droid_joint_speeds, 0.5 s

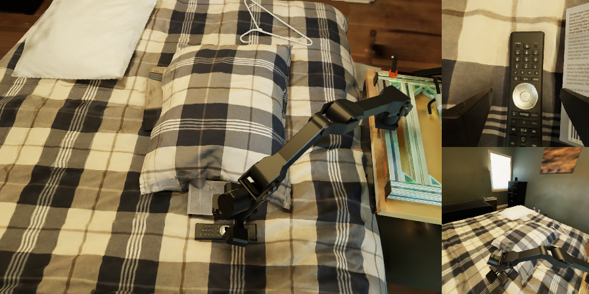R joints 45 161 130 -35 11 32, 451 404 86, 41 14 -90, 20 -98 -6, 69. Camera 381 857 1084, 11 -59 -80, -98 -18 0

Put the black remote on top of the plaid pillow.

[0.03, 0.04, 0.02, 0.00, 0.08, 0.04, 0.25]
